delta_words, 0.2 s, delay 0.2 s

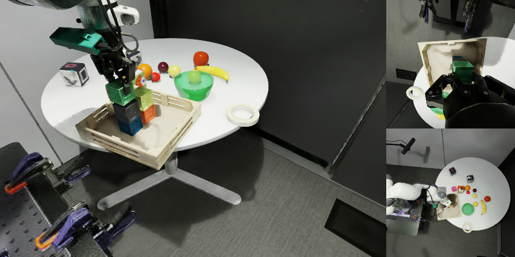R -212 320 548, 0 100 0, -87 0 50, 48. Camera 483, -1 65 76, 100 1 0

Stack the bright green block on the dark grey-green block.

R right 2 down 11 away 3 tipaway 0 close 39
